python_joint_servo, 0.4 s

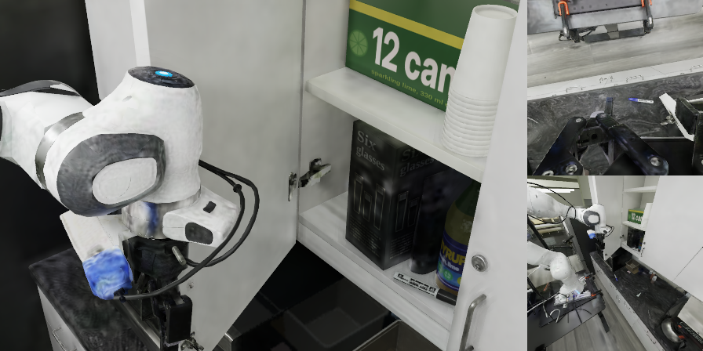R joints 3 -33 5 -143 3 104 12, 339 60 651, -12 -2 -99, 11 99 -4, 71. Camera 110 -517 1281, 47 70 -54, 83 -56 0
arm.servo_j([0.059, -0.572, 0.096, -2.488, 0.052, 1.809, 0.212])
arm.gripper.move(0.071)

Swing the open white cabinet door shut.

arm.servo_j([0.081, -0.851, 0.262, -2.675, 0.105, 1.954, 0.489])
arm.gripper.move(0.033)
